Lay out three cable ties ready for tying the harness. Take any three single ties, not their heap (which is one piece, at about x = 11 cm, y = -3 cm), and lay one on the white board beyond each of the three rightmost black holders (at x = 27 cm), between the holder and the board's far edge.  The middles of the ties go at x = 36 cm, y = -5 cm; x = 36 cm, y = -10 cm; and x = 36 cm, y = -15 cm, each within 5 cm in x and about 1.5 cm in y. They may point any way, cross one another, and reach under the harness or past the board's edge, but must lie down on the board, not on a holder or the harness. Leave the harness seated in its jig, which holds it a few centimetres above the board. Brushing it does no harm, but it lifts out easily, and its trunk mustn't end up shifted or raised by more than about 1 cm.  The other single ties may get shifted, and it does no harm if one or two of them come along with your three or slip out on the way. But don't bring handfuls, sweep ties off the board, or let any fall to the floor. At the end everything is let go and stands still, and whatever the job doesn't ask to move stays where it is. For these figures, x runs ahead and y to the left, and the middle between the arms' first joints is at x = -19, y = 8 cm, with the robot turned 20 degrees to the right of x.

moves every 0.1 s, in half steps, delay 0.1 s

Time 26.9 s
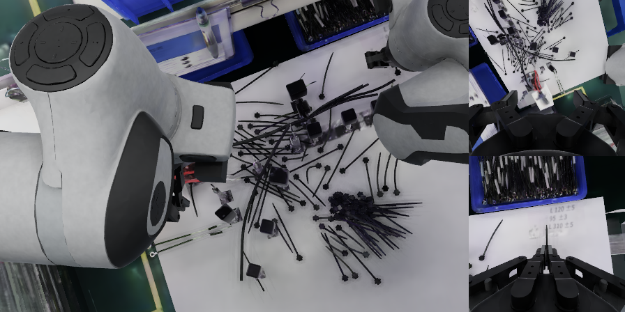C572 R529731351491596525598504520003e566594260 L460664292499600501491501400085e452580174

R429522499
R446526501498500496497
R466526502
R478524505
R491516507
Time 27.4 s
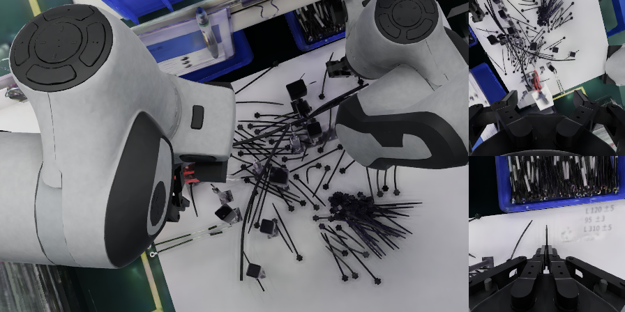C572 R516734349489597522597506522003e560597262 L460664292499600501491501400085e452580174

R497508508
R501502508
R501500506
R499498504
hold
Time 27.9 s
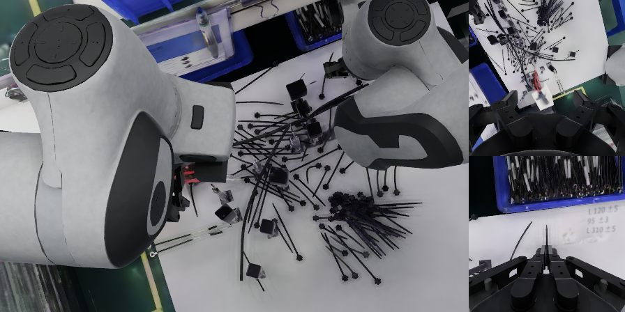C572 R516736350491597523598504521003e559599263 L460664292499600501491501400085e452580174

hold
hold
hold
hold
hold
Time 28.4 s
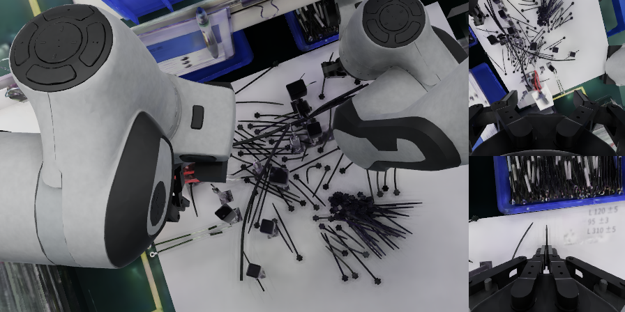C572 R515736350492597523598504521003e558599263 L460664292499600501491501400085e452580174

hold
hold
R500500498498500500515
R500502498498500500515
R500500498498500500514
hold
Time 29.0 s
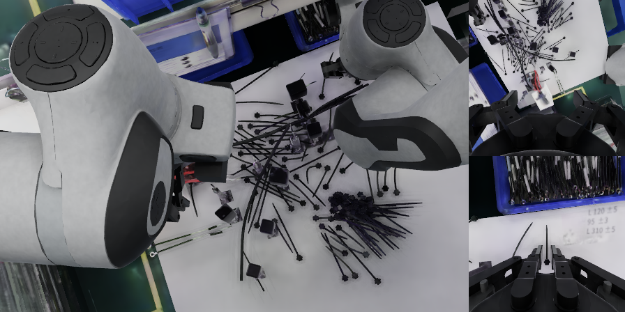C572 R516736350492597523598503521016e558599263 L460664292499600501491501400085e452580174

R506492499
R510484501500502502500
R535472504502510504500
R555464505504516503500
R591460505505528507500
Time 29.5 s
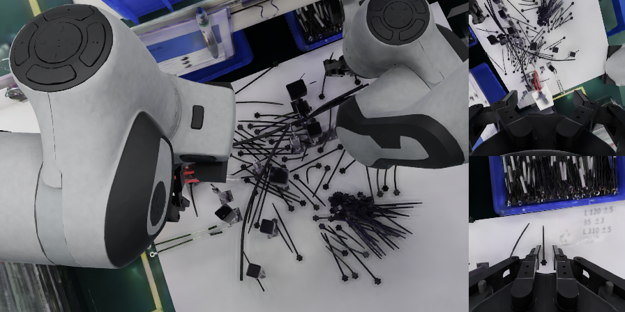C572 R518735351492597524598504519019e559598263 L460664292499600501491501400085e452580174

R621462501505538509500
R647466479503550510500
R660468460503558512500
R641462420495560511500
R619456386491558509500
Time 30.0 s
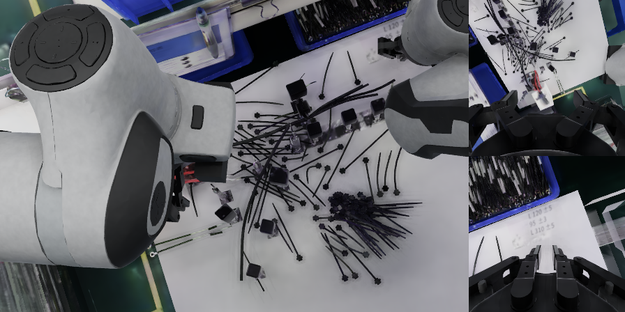C572 R541732353495596526600507493019e566594260 L460664292499600501491501400085e452580174

R567450360483548508500
R529448345479542507500
R472454342472532504500
R430460348470524502500
R405480369472516500500
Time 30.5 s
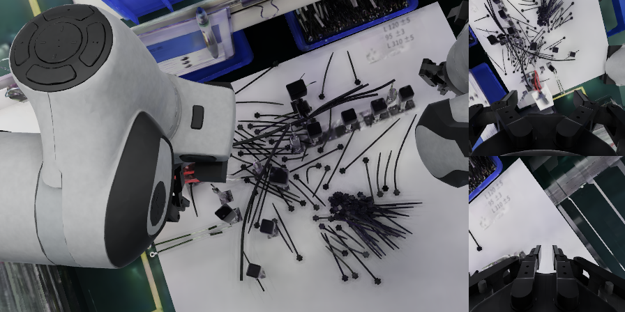C572 R551727333498599515594507466019e569585248 L460664292499600501491501400085e452580174

R397500388476510499500
R417526416482508498500
R440546439486506500500
R467552464490506499500
R485552480494504501500
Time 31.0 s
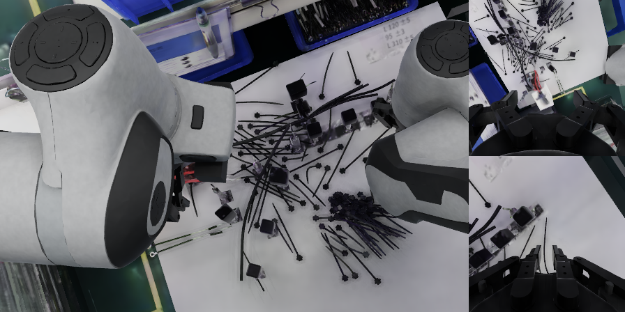C572 R534729317500600502592501461019e564582243 L460664292499600501491501400085e452580174

R495544493
R498532502
R499524508
R497518508
R497514508
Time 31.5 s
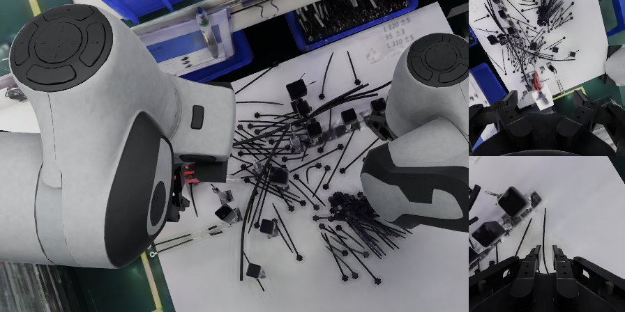C572 R534735314500600499592499460019e563585248 L460664292499600501491501400085e452580174

R497512506
R497512506
R499510504
R499510504
R499508504
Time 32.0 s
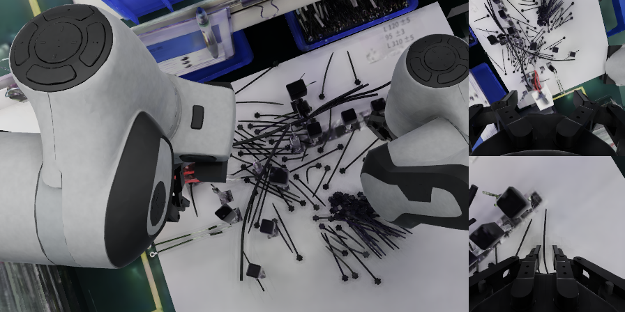C572 R533736315500600499592499460019e563585249 L460664292499600501491501400085e452580174

R499508506
R499506506
R497506506
R499506504
R498504500
hold
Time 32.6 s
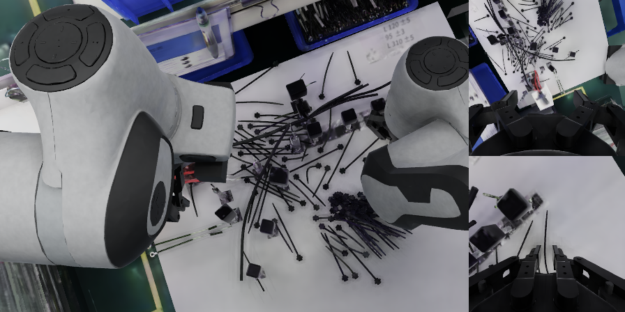C572 R533737315500600500592500460019e562586249 L460664292499600501491501400085e452580174

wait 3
R502500500
R500502500
R500504500
R500504498
R500506498
R500506498
R500506498
R500506500
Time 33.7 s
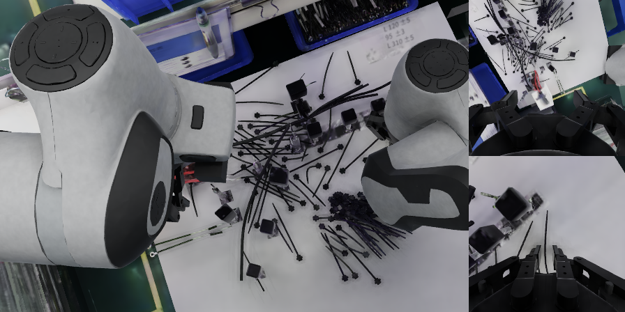C572 R533738315500600500592500460019e562586250 L460664292499600501491501400085e452580174

R500504500500500500482
R500504500500500500482
R500504498498500500485
R500504498498500500495
R502496498
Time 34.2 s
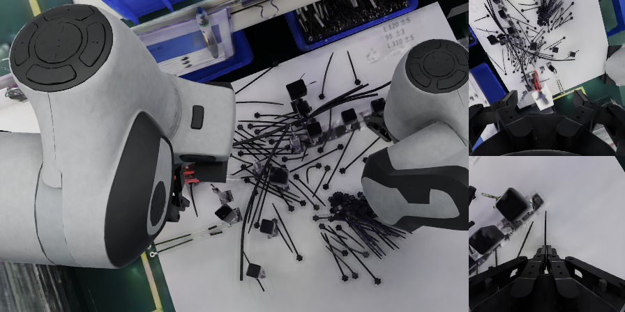C572 R533738316500600501592500460002e562586250 L460664292499600501491501400085e452580174

R502486498
R512466500500492500500
R521446505502484500499
R548430514506462501499
R573420517508444501499
R584430514508438499499
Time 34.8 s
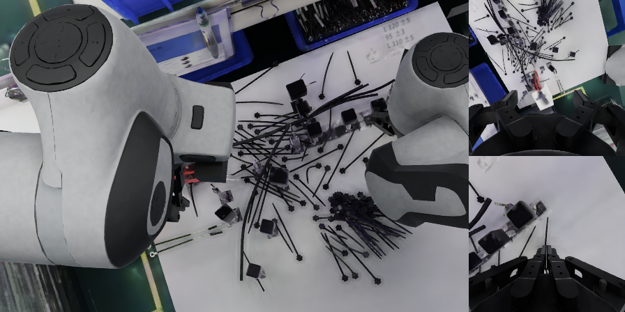C572 R535734319499600504595502469002e564585248 L460664292499600501491501400085e452580174

R585444505508440497499
R564462494506452497499
R543474489504460498499
R520480485502474500499
R508482487502482500499
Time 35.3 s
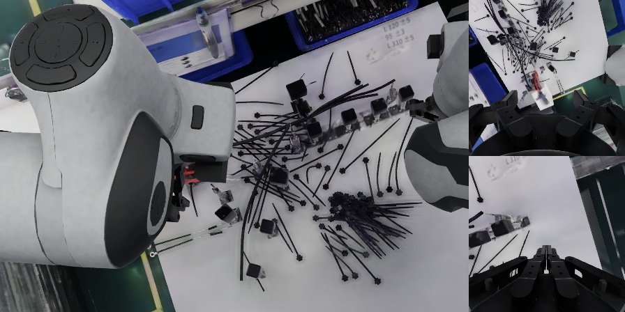C572 R548728323499600508600501497002e569582244 L460664292499600501491501400085e452580174

R502482488502488500499
R502482488502492500499
R504482487502494500499
R506482487502494500499
R507484489
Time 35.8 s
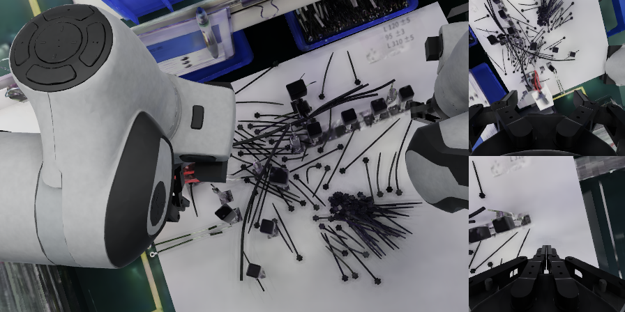C572 R548727322499600508600501502002e570582243 L460664292499600501491501400085e452580174

R505488491
R503494494
hold
hold
R496504502
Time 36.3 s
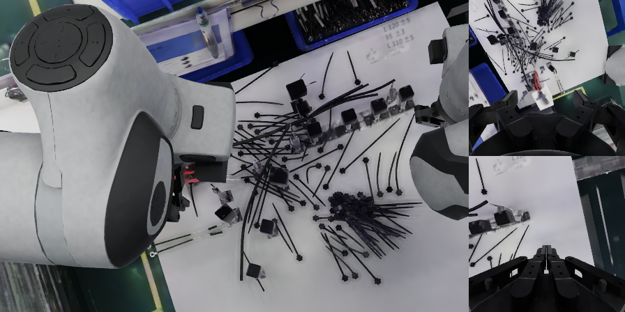C572 R549725321499600509600501504002e570580240 L460664292499600501491501400085e452580174

R497504504
R497504504
R497504504
R499504504
R499504504
R498504502
R499504504
R499504504
R499504504
R499502504
R499502504
R499500504
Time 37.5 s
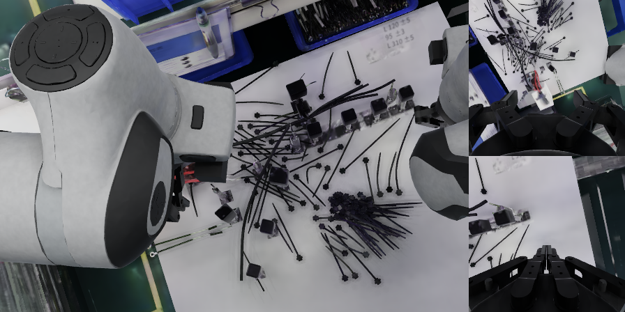C572 R549725321499600508600501503002e570580240 L460664292499600501491501400085e452580174

hold
hold
hold
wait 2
R489500493498508500499
R479498491496516502499
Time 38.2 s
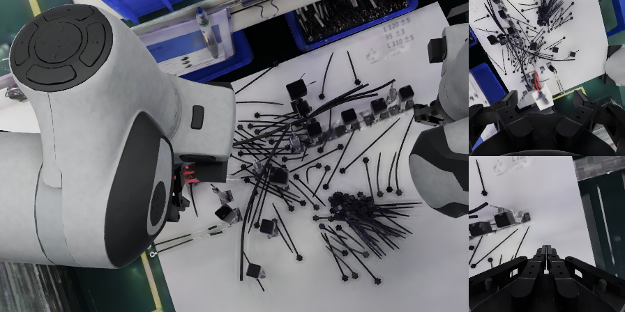C572 R549726321498600509600501503002e570580241 L460664292499600501491501400085e452580174

R451500480492536501514
R426500471488554502510
R413510467486560498513
R415516468484560498500
R443524477487546496506
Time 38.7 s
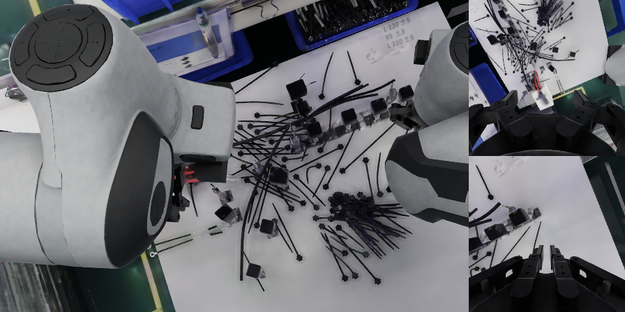C572 R539726318498600505598503481014e567581241 L460664292499600501491501400085e452580174

R470530488491532495500
R493524495493520495500
R506516499496514497500
R508506503498510496500
R508500501499508496500
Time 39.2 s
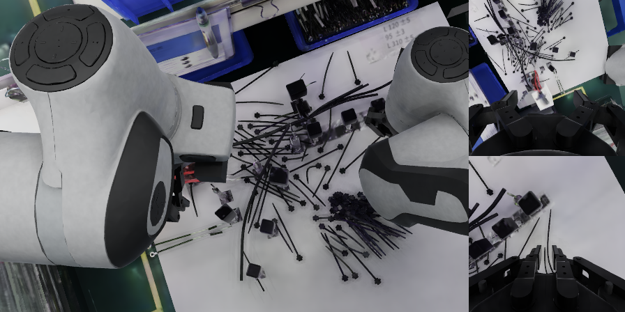C572 R532730315498600500594502466018e564583244 L460664292499600501491501400085e452580174

R506498501499506496500
R504498499499506496500
R504498499
R502498498
R502498498
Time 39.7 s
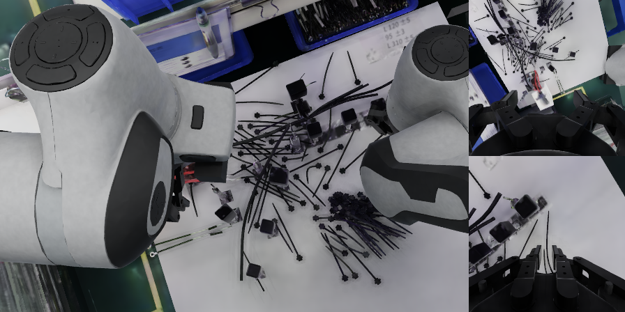C572 R533730316499600500593501463018e564583245 L460664292499600501491501400085e452580174

R504498498
R504498499
R504498499
hold
hold
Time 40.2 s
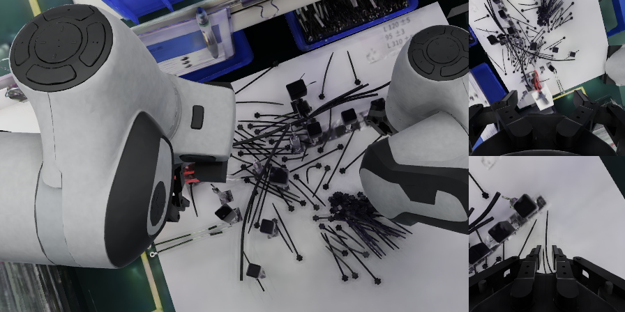C572 R533730316500600500593500463018e564583245 L460664292499600501491501400085e452580174

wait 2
R500510500
R500518500
R500526502
R500528502
R496532502
R495532505
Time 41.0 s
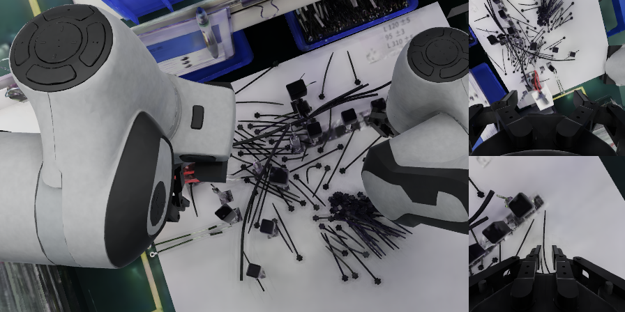C572 R534732315501600499593499463018e564583245 L460664292499600501491501400085e452580174

R493530507
R491528509
R491526511
R491524511
R491522511
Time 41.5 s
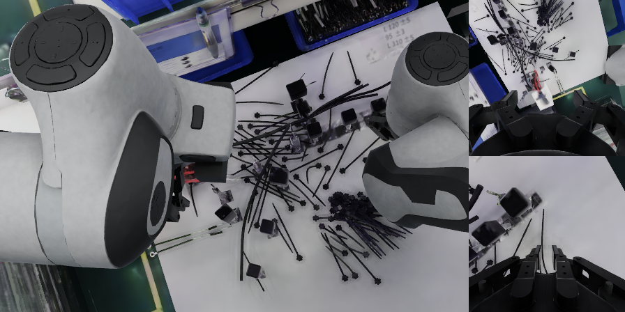C572 R534735315501600498593498463018e563585248 L460664292499600501491501400085e452580174

R491520509
R491518509
R493516509
R493514509
R493512509
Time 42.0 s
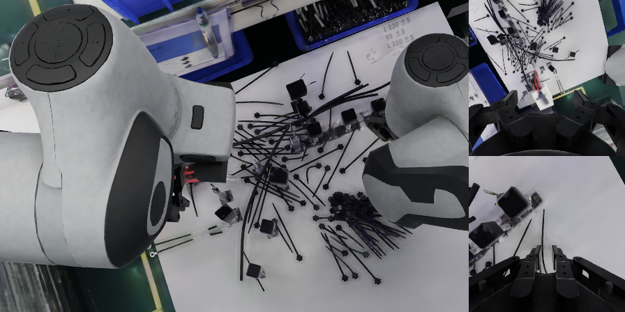C572 R534736315501600498593498463018e563586249 L460664292499600501491501400085e452580174

R493512509
R493512507
R495510505
R496506502
hold
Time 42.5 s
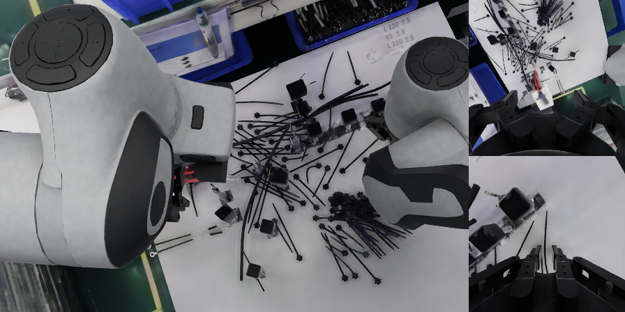C572 R533738316500600500593500463018e563586250 L460664292499600501491501400085e452580174

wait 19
R502500498
hold
hold
hold
hold
R502502498
R502502498500500500482
R500502498500500500482
R500502498500500500486
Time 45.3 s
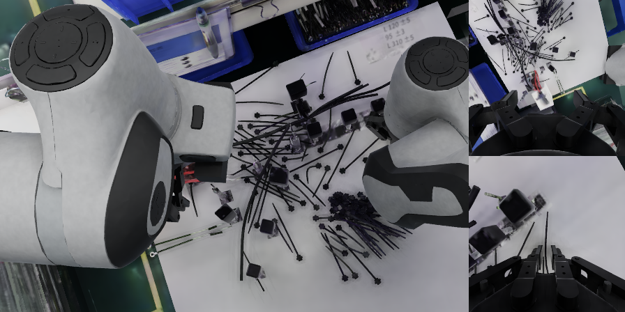C572 R533738316500600500593500463010e563587251 L460664292499600501491501400085e452580174

hold
R500494498
R502484500
R510464503500492500500
R519446506502486500498
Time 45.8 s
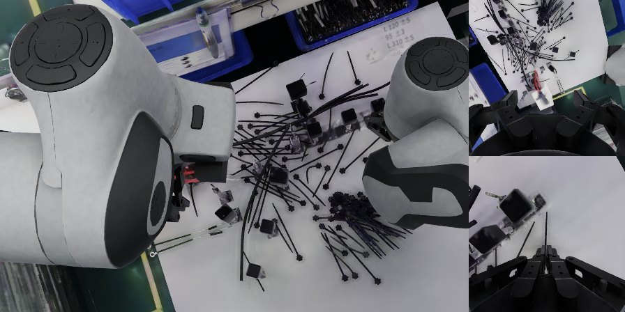C572 R533737316500600501593500463003e563586250 L460664292499600501491501400085e452580174

R544434513504466501498
R567430518508450501498
R579444518508444501498
R581460516508444501498
R560478509506454501498
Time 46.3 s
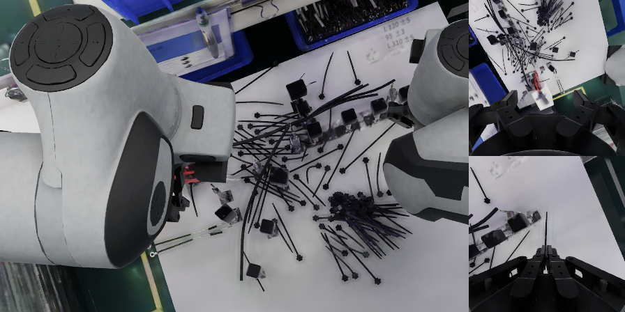C572 R542728321500600506599501484003e567582244 L460664292499600501491501400085e452580174

R539488505504464501498
R516494502504476501498
R502496502502484504498
R496496501502490504498
R496496501502492504498
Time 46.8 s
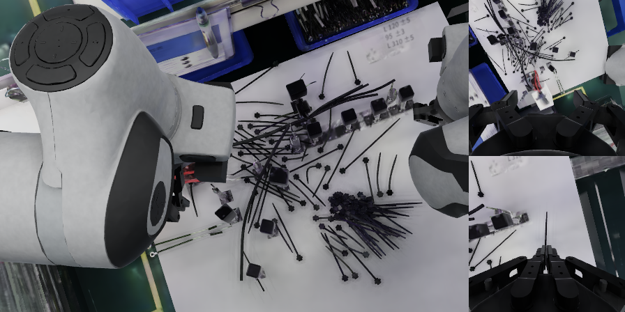C572 R549726321500600508600500501003e570581241 L460664292499600501491501400085e452580174

R498496502501494504498
R500496502501494504498
R502496502
hold
hold
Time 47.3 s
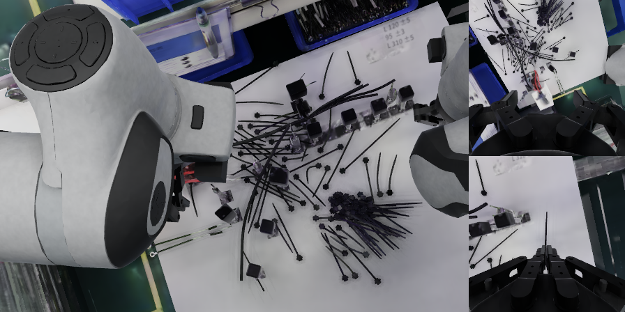C572 R549726322499600508600501504003e570580241 L460664292499600501491501400085e452580174

R496500499
R496500499
hold
hold
hold
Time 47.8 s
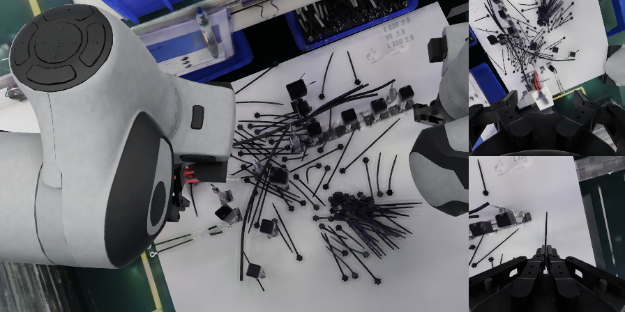C572 R548725322498600508600502504003e571580241 L460664292499600501491501400085e452580174

hold
R503502510502508500498
R506502519504516501498
R512504545508536503498
R516508566511554507498
R515514603516574512498
R511522634518586516498
R499532653516588518498
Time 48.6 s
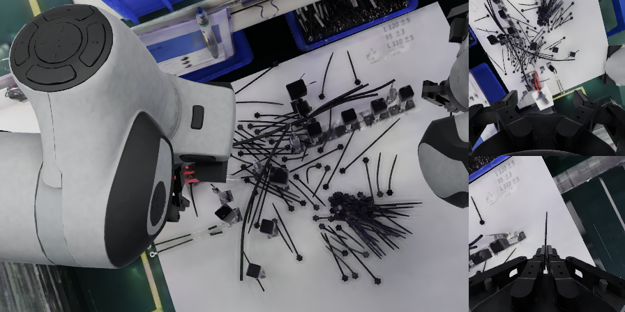C572 R552723330497599517597507478003e571582243 L460664292499600501491501400085e452580174

R491540664515586520498
R471544655513574521498
R456544645513562521498
R431540608510538515498
R413534576509520511498
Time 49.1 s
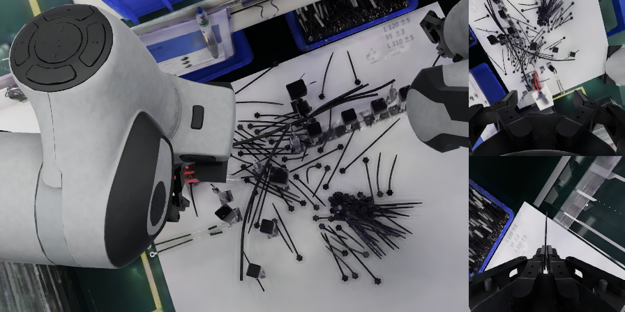C572 R550725353495596529576523439003e567589254 L460664292499600501491501400085e452580174

R404530540509502505498
R404526518508492501498
R418528508504488499498
R432532507502490498498
R455534512501494496498
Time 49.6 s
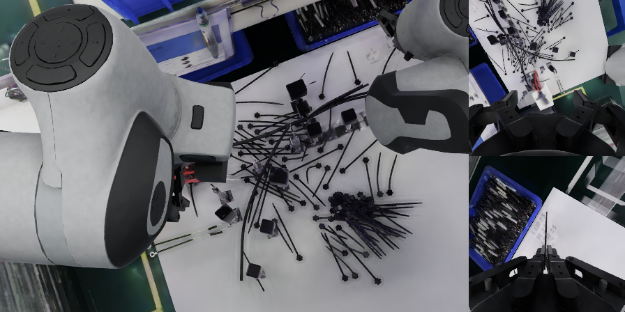C572 R533727357490594533576529441003e561594259 L460664292499600501491501400085e452580174

R470536518499496496498
R484532520
R493526523
R497522523
R497520521
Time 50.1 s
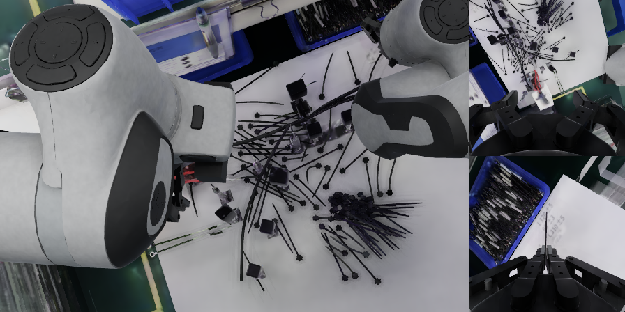C572 R529730356489594532577528443003e559595260 L460664292499600501491501400085e452580174

R496520519
R498520516
R498518514
R497514510
R497508506
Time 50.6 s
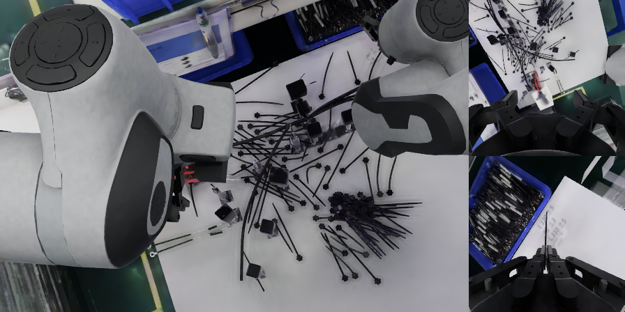C572 R529732358490594533578528443003e558597262 L460664292499600501491501400085e452580174

hold
hold
R502494498
R503496496
R503496496
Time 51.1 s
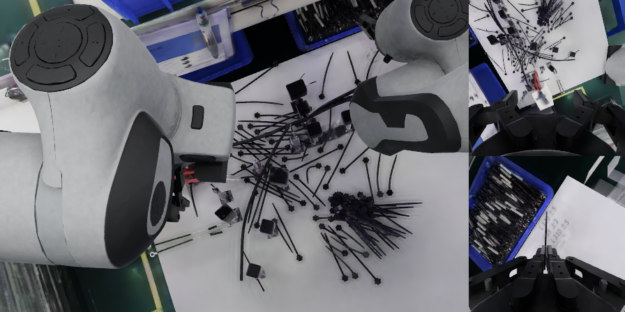C572 R528733359491594533578527443003e558598263 L460664292499600501491501400085e452580174

R501496494
R501496494
R501496494
R501496494
R501496496
R501496496
R501496496
R501496496
R501496496
R501498496
R501500496
R499500496
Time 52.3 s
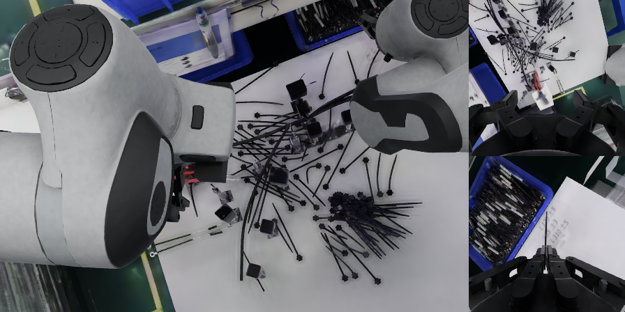C572 R528732359491594533578527443003e558598262 L460664292499600501491501400085e452580174

R499502496
hold
hold
hold
hold
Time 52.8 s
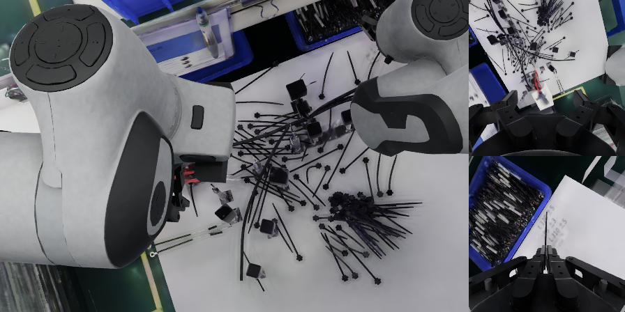C572 R528732359491594532578527443003e558598262 L460664292499600501491501400085e452580174

hold
R498500502502500502516
R498500502502500502516
R498500502502500502514
R498500502502500502505
R504492498
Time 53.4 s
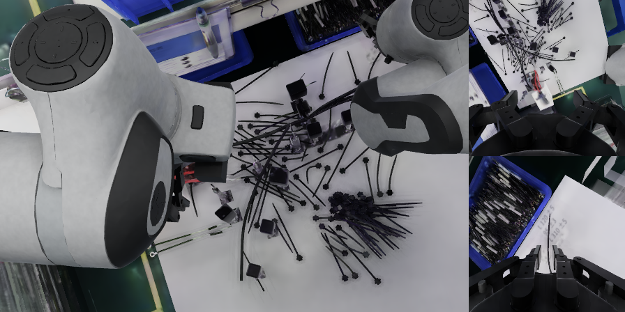C572 R528732359491594532578527443019e558598262 L460664292499600501491501400085e452580174

R509486491
R532482480502500500500
R551478471499498496500
R579478454495494493500
R599478439491488489500
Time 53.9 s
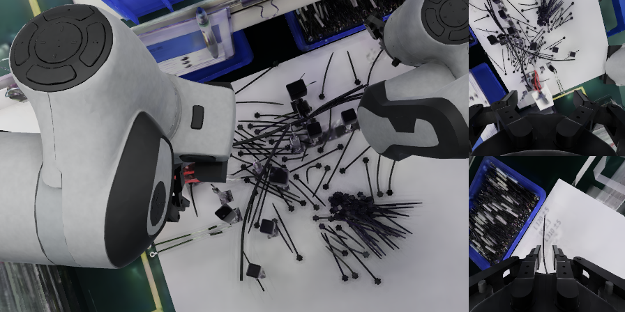C572 R532730356492594533577527442019e560595260 L460664292499600501491501400085e452580174

R600470413484480486511
R595462391478474485511
R577448391478472485519
R564438397478470487510
R550434417482472488517
